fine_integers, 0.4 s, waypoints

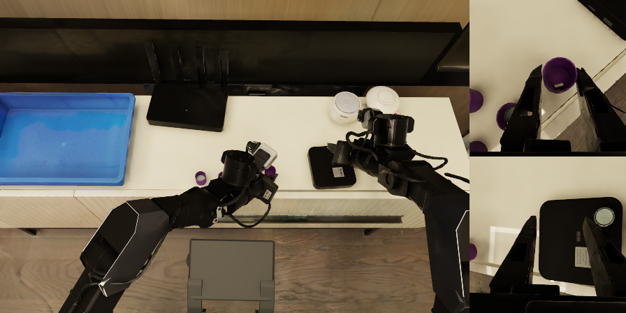R 556 -250 100, 62 30 -72, 9 -94 -32, 38. L 501 -87 60, 61 -53 -59, -62 -78 6, 26. Camera 150 1 854, 44 0 -90, 3 -100 2
55563,-25017,9974,-26420,274,-9478,3767,50058,-8679,6028,23967,-7971,11804,2564

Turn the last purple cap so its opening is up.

56295,-27138,9523,-27625,-2481,-10202,3636,49892,-8840,2745,24225,-8963,11694,1908
